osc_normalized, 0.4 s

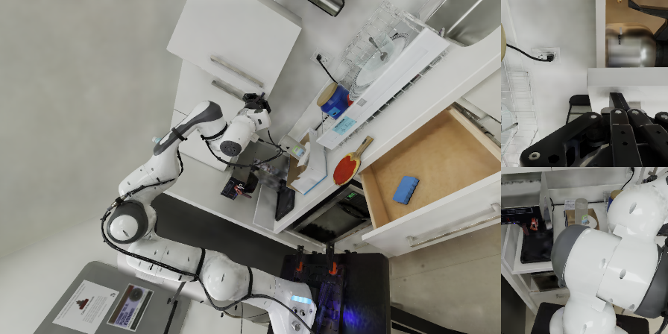R 673 -178 497, 99 12 -9, 10 -1 100, 0. Camera -15 -772 544, 50 85 -15, 30 -34 -89

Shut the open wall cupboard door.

[0.442, 0.379, 0.002, -0.001, 0.000, 0.049, 1.00]
